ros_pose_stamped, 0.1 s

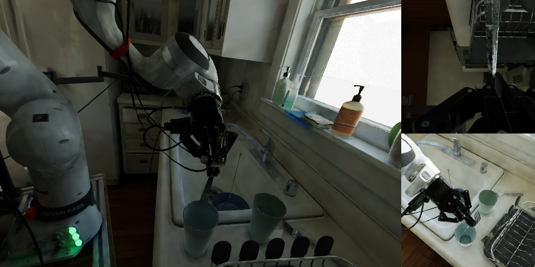R 278 -235 281, -30 -82 -50, 94 -34 -1, 9. Camera 96 -463 490, 48 77 -42, 87 -48 12
pose: {position: {x: 0.2777, y: -0.2351, z: 0.2808}, orientation: {x: 0.707, y: 0.498, z: -0.413, w: 0.286}}
gripper: {position: 0.0086}

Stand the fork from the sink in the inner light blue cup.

pose: {position: {x: 0.2770, y: -0.2326, z: 0.2666}, orientation: {x: 0.710, y: 0.498, z: -0.409, w: 0.284}}
gripper: {position: 0.0000}
